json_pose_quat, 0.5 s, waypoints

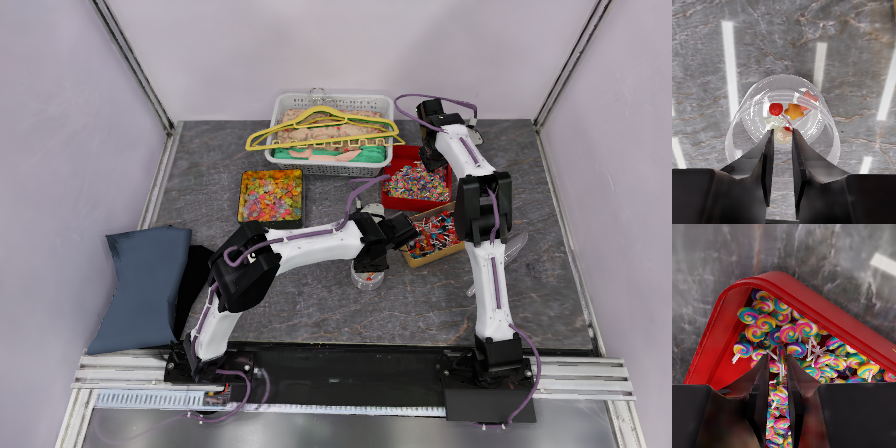R 554 -230 38, 35 -30 -89, -89 -40 -22, 12. L 239 -49 52, 41 3 -91, 5 -100 -1, 13. Camera -182 -24 989, 50 5 -87, 3 -100 -4
{"right": {"position": [0.554, -0.230, 0.038], "rotation": [0.025, 0.804, -0.545, 0.238], "gripper": 0.012}, "left": {"position": [0.239, -0.049, 0.052], "rotation": [0.013, -0.978, -0.024, -0.208], "gripper": 0.013}}

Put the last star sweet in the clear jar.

{"right": {"position": [0.551, -0.232, 0.032], "rotation": [0.033, 0.803, -0.548, 0.235]}, "left": {"position": [0.246, -0.050, 0.051], "rotation": [0.008, -0.976, -0.033, -0.215], "gripper": 0.000}}
